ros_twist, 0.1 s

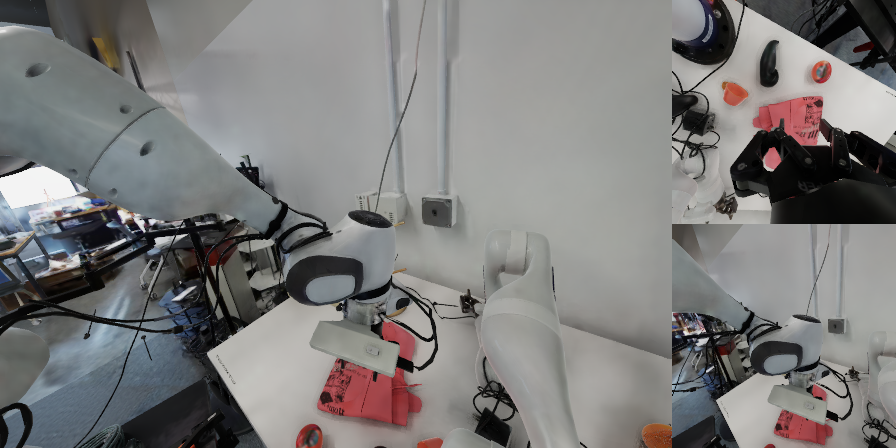R 506 -100 169, -9 13 -99, -52 84 16, 63. Camera 316 -405 632, 49 80 -35, 81 -56 -15

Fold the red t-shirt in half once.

twist: {linear: {x: -0.135, y: 0.093, z: 0.109}, angular: {x: -0.25, y: -0.18, z: 0.00}}
gripper: {position: 0.079}
